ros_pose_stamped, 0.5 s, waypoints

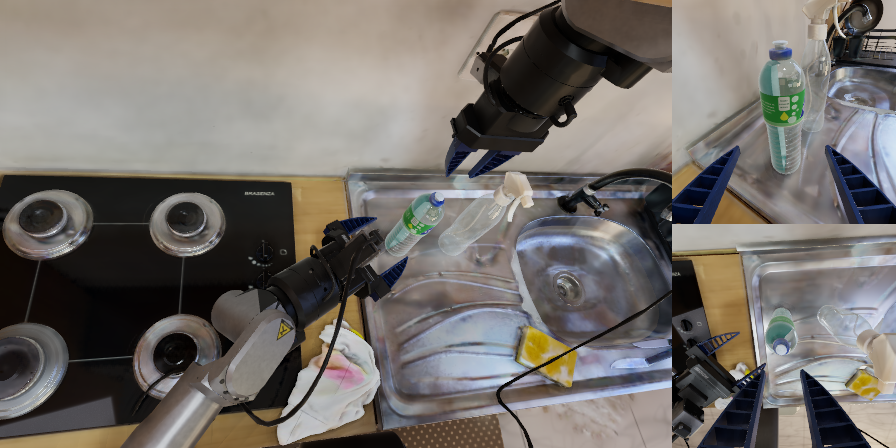R 439 -120 282, 0 1 -100, -3 -100 -1, 35. L 394 -43 123, 50 -84 -20, -86 -51 -1, 84. Camera 153 198 711, 42 -23 -88, -11 -97 21
right_pose: {position: {x: 0.4387, y: -0.1198, z: 0.2825}, orientation: {x: -1.000, y: 0.017, z: 0.002, w: 0.003}}
right_gripper: {position: 0.0350}
left_pose: {position: {x: 0.3940, y: -0.0428, z: 0.1233}, orientation: {x: 0.670, y: -0.385, z: 0.552, w: 0.313}}
left_gripper: {position: 0.0844}

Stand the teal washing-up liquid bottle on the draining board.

right_pose: {position: {x: 0.4401, y: -0.1178, z: 0.2845}, orientation: {x: -1.000, y: 0.013, z: 0.003, w: 0.003}}
right_gripper: {position: 0.0357}
left_pose: {position: {x: 0.3934, y: -0.0426, z: 0.1265}, orientation: {x: 0.668, y: -0.384, z: 0.554, w: 0.316}}
left_gripper: {position: 0.0857}
